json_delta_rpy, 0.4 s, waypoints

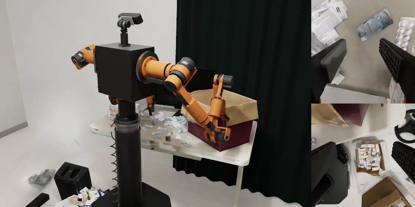R 374 -404 215, 25 1 -97, -1 -100 -1, 73. L 524 264 86, 15 4 -99, -93 -34 -15, 48. Camera -1033 -1088 918, 72 61 -34, 64 -76 0

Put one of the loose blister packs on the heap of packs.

{"left": {"position": {"x": -128.5, "y": -53.8, "z": -65.6}, "rotation": {"roll": -1.7, "pitch": 8.1, "yaw": -37.8}}}
